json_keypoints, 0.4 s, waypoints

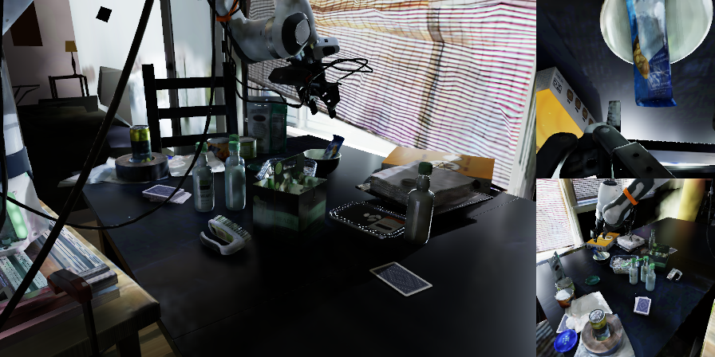R 814 -27 189, 43 -3 -90, 6 100 -1, 66. Camera -100 -738 391, 66 68 -33, 72 -70 0
{"arm": {"points": [762.0, -23.6, 296.8, 811.7, -70.2, 189.1, 816.5, 15.6, 188.5]}}

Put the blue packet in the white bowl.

{"arm": {"points": [746.8, -22.6, 297.0, 794.8, -67.4, 187.7, 797.2, 19.0, 187.5]}}
